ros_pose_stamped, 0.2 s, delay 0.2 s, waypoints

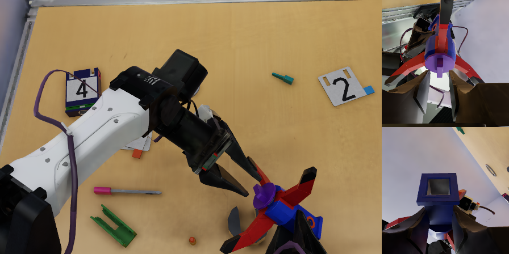R 172 -88 139, 94 -21 -28, -7 66 -75, 31. L 226 -10 188, -34 -74 -58, 64 -64 44, 29. Camera 2 -2 854, 43 12 -90, 6 -99 -10
right_pose: {position: {x: 0.1725, y: -0.0885, z: 0.1395}, orientation: {x: -0.264, y: 0.754, z: -0.320, w: 0.510}}
right_gripper: {position: 0.0310}
left_pose: {position: {x: 0.2258, y: -0.0097, z: 0.1883}, orientation: {x: 0.854, y: 0.251, z: -0.299, w: 0.344}}
left_gripper: {position: 0.0290}

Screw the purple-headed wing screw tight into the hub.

right_pose: {position: {x: 0.1726, y: -0.0889, z: 0.1392}, orientation: {x: -0.263, y: 0.754, z: -0.317, w: 0.512}}
right_gripper: {position: 0.0164}
left_pose: {position: {x: 0.2140, y: -0.0230, z: 0.1873}, orientation: {x: 0.852, y: 0.240, z: -0.303, w: 0.353}}
left_gripper: {position: 0.0302}
